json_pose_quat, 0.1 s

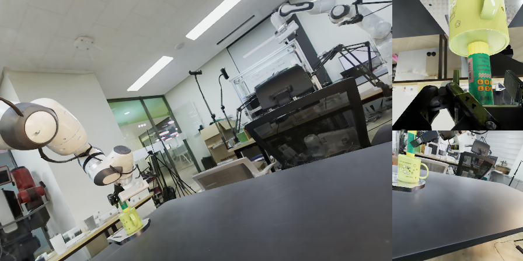R 676 496 146, 12 76 -64, -99 16 1, 61. Camera 179 -490 261, 80 60 5, 55 -71 -44
{"arm": {"position": [0.676, 0.496, 0.146], "rotation": [0.319, -0.585, 0.692, 0.277], "gripper": 0.061}}

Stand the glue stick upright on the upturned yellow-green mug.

{"arm": {"position": [0.674, 0.483, 0.167], "rotation": [0.319, -0.587, 0.692, 0.275], "gripper": 0.060}}
